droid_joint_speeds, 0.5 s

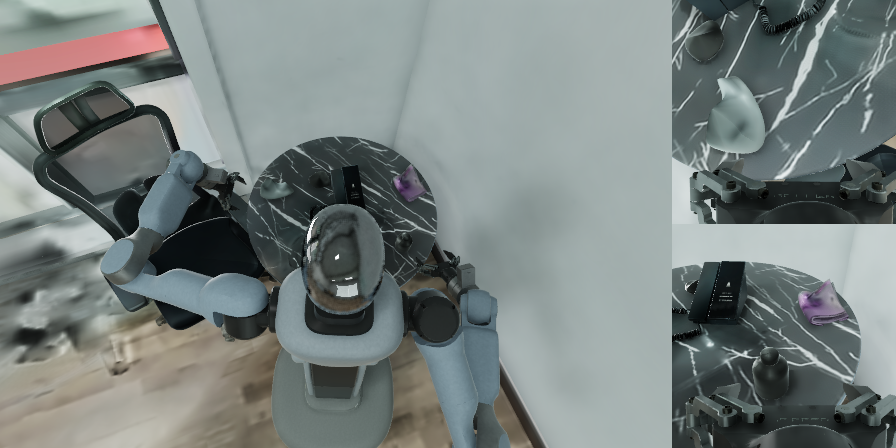R joints -118 70 70 136 26 -29 -31, 298 -321 153, 78 25 -58, 29 -96 -1, 103. L joints 4 -21 28 -80 -6 -7 72, 519 375 135, 21 -36 -91, -95 16 -28, 103. Camera -193 11 1282, 47 0 -88, 3 -100 1

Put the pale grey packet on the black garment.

[0.00, 0.00, 0.00, 0.00, 0.00, 0.00, 0.00, 0.00, -0.32, -0.50, 0.03, 0.63, 0.09, -0.16, 0.36, 0.00]
